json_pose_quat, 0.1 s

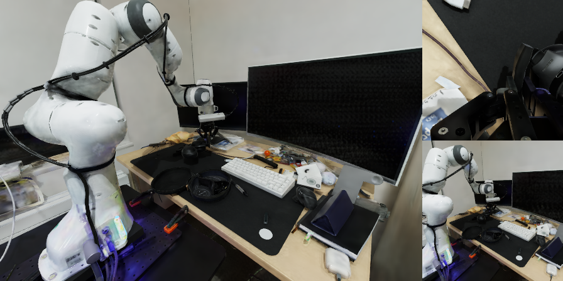R 617 80 96, 1 -2 -100, -77 63 -2, 11. Camera -133 -500 444, 75 56 -34, 59 -81 -4
{"arm": {"position": [0.617, 0.080, 0.096], "rotation": [0.001, -0.427, 0.904, -0.009], "gripper": 0.011}}

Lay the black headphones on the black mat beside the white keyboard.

{"arm": {"position": [0.623, 0.088, 0.066], "rotation": [-0.001, -0.420, 0.908, 0.002], "gripper": 0.000}}
